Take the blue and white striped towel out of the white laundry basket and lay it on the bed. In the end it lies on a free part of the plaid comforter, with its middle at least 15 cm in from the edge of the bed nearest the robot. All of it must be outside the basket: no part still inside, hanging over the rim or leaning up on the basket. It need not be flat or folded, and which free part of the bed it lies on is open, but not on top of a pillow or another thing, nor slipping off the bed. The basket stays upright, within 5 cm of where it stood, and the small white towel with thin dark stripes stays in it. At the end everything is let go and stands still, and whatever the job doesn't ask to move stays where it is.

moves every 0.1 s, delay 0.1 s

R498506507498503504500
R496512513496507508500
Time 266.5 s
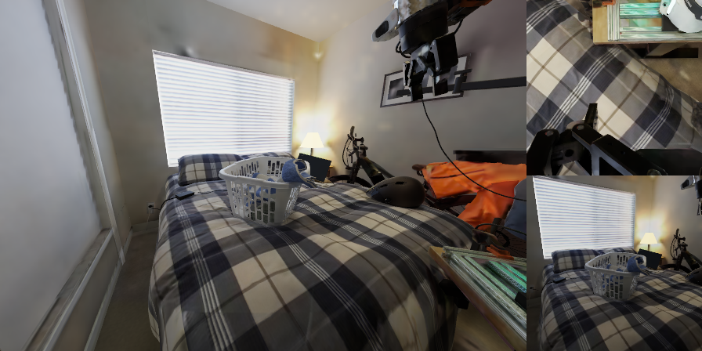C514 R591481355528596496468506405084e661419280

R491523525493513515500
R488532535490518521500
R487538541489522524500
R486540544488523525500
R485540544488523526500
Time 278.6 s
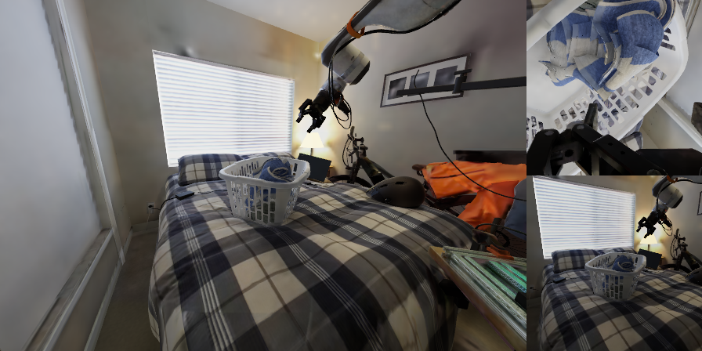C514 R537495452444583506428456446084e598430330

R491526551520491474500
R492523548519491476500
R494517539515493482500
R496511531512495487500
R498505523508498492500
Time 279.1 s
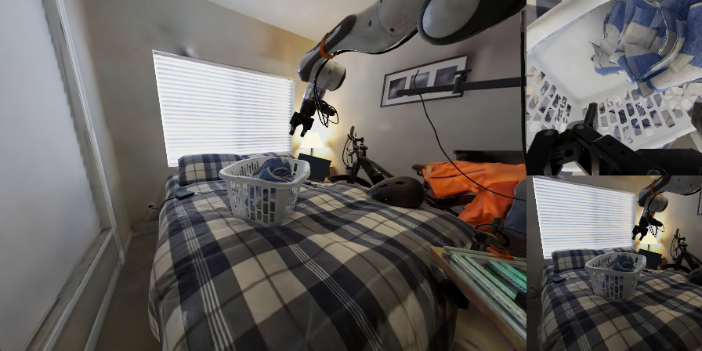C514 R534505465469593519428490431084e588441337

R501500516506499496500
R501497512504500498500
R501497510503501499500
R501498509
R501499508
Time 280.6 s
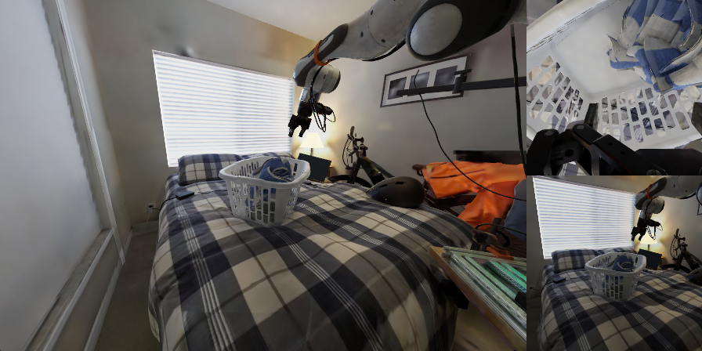C514 R534505470474593524429498430084e585445338

R481505459500494500500
R474507440499492501500
R473506431498491501500
R477506428498491502500
R487505440498492502500
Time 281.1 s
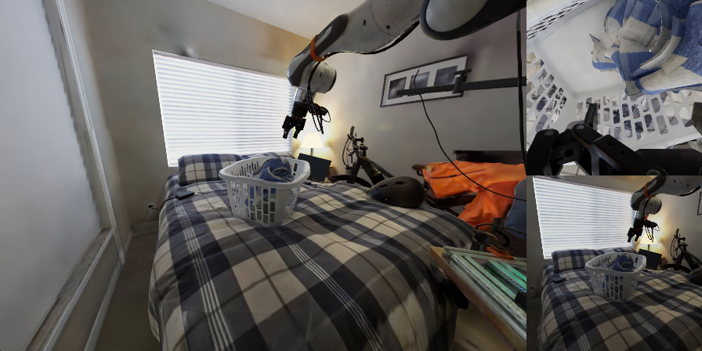C514 R524507459474593524433501426084e584440332

R496505452497494502500
R504504467497496502500
R508503477498497502500
R508502484499497501500
R507502486499497501500
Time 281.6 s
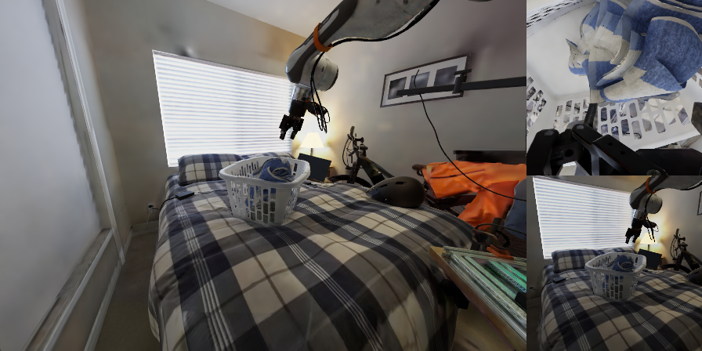C514 R520508449472593522436499423084e585434324

R505502486499497501500
R504501487499497501500
R504501488
R504501492
R504501496
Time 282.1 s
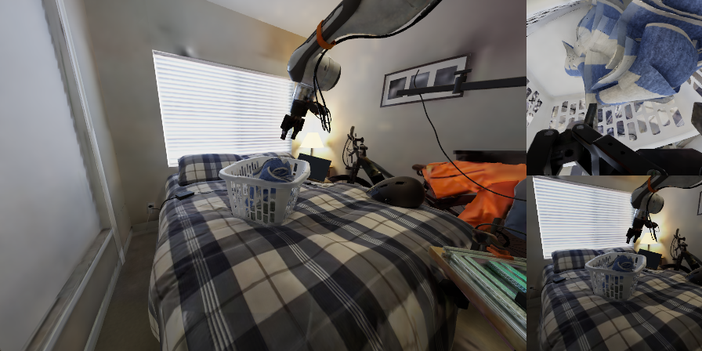C514 R521508446471593521438498422084e587433323

R503502499
R501501501
R500501502
R499500502
R499500502
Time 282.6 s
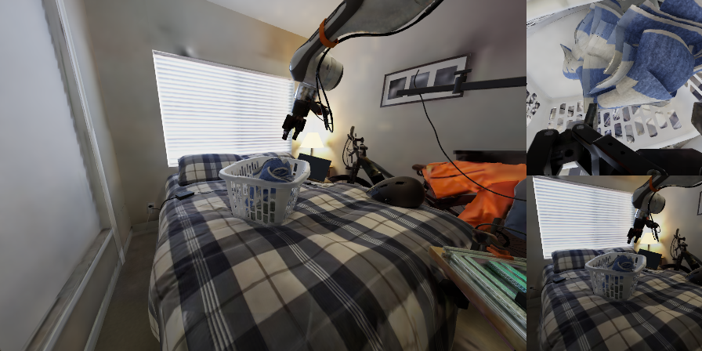C514 R522508445470593520438497421084e588431322

R499500502
R499500502
R499500502
R499500502
R499500502
R499500502
R499500502
R499500502
R499500502
R500501502
R500501502
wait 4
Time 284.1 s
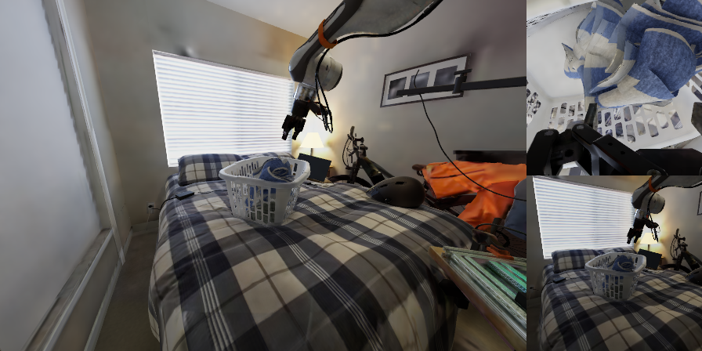C514 R522508445471593521438498421084e587432322

hold
R496509494498497501467
R491519487496493502467
R484537479494487504470
R479551473492482506480
R484553478493485505489
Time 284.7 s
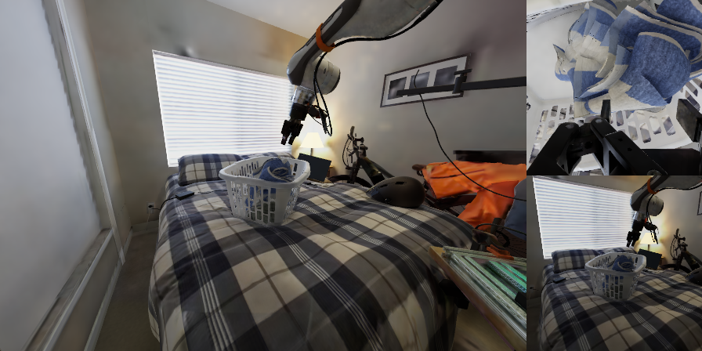C514 R518516441468594515445495417053e586434323

R489548486496490504500
R492534493498495504500
R493522496499497504500
R494511497500497504500
R496504497500497504500
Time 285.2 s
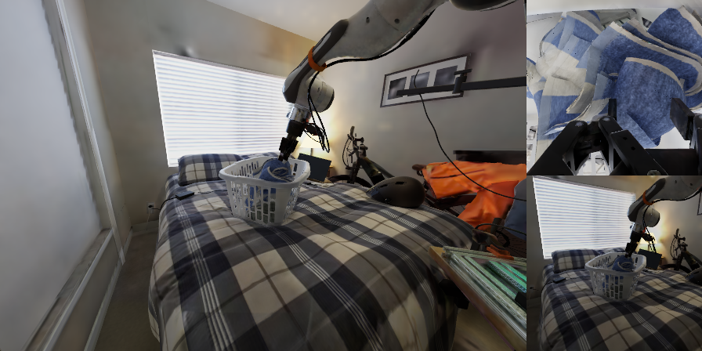C514 R516530438468594509450491414051e583437326

R496500498500498504500
R497499498500498504500
R497499497500498504500
R497499497500498504500
R498499497500498504500
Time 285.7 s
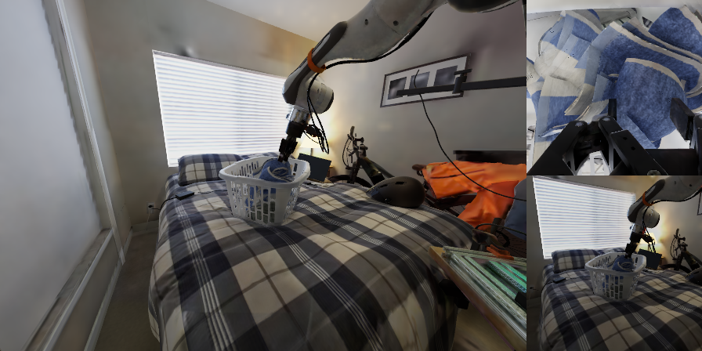C514 R515530439466594509451491413051e583438327

R499499497500499503500
R500498496
R501498496
R500497496
R501498497
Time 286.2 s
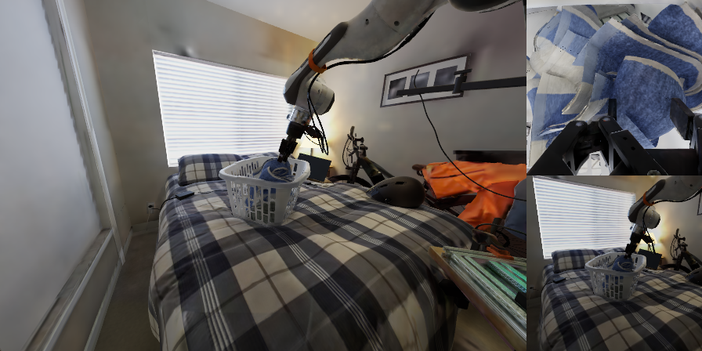C514 R514530438464593509452490413051e584437327

hold
hold
hold
hold
hold
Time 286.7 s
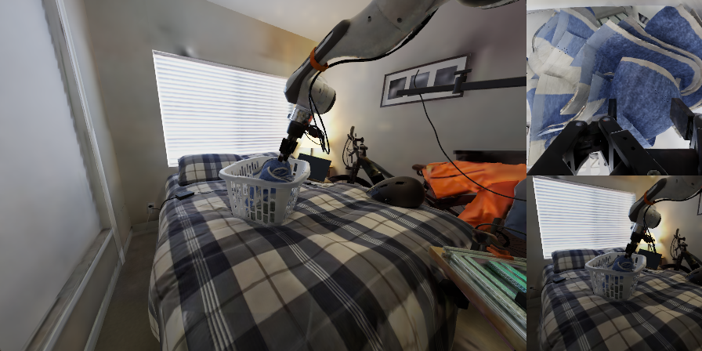C514 R515530438463593509452489413051e584436326

hold
R498503501
R498506501
R497509501
R497511501
R497511502
R497512503
R497513504
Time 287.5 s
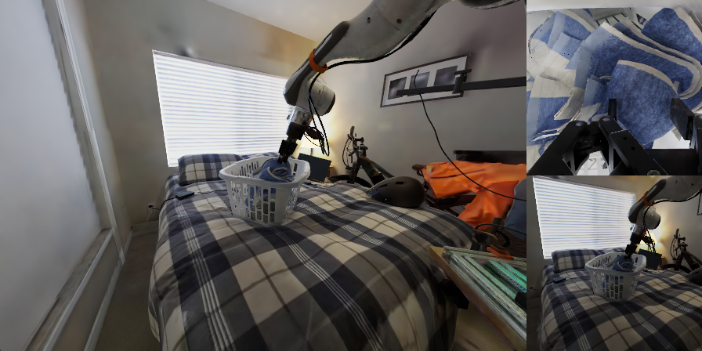C514 R514532436463593509452489413051e584437326

R497514505
R497514505
R497513505
R497513505
R497514505
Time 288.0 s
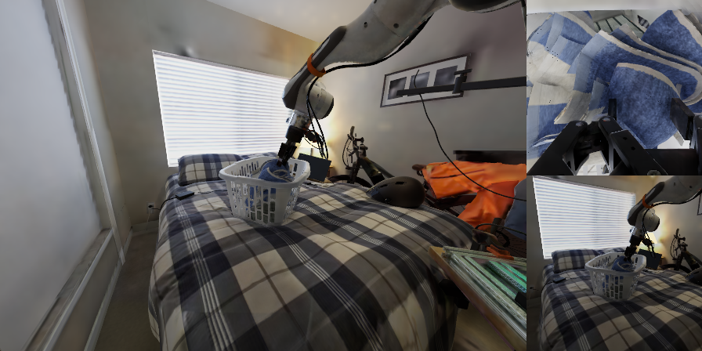C514 R513535436464593509452490413051e583438327

R496514505
R496515506
R496513506
R496513506
R496513506
